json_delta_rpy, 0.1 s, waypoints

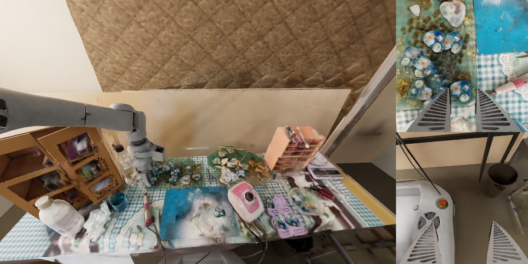R 25 -341 -198, 49 2 -87, -1 -100 -3, 119. L 467 262 32, -2 0 -100, -100 3 2, 53. Base. Camera 53 27 618, 81 0 -58, 0 -100 0

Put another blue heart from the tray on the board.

{"right": {"position": {"x": 0.6, "y": 1.2, "z": -0.6}, "rotation": {"roll": 0.0, "pitch": 0.0, "yaw": -0.1}}, "left": {"position": {"x": -0.5, "y": -1.1, "z": 0.1}, "rotation": {"roll": 0.1, "pitch": 0.3, "yaw": 0.1}}, "base": {"forward": -0.7, "left": 0.8, "turn_left": 0.0}}
